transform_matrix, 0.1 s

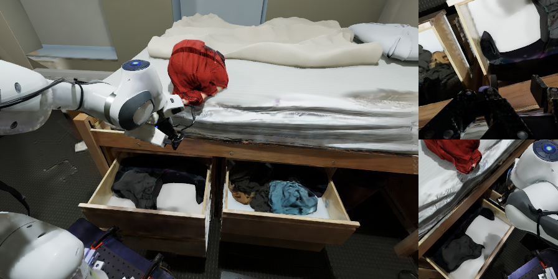R 463 -30 -109, 21 2 -98, -6 100 1, 43. Camera 21 -434 403, 68 36 -64, 47 -88 0
matrix: -0.975 -0.059 0.213 0.463 -0.055 0.998 0.022 -0.030 -0.213 0.009 -0.977 -0.109; gripper: 0.043

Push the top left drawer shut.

matrix: -0.980 0.002 0.201 0.451 0.001 1.000 -0.006 -0.048 -0.201 -0.006 -0.980 -0.139; gripper: 0.036
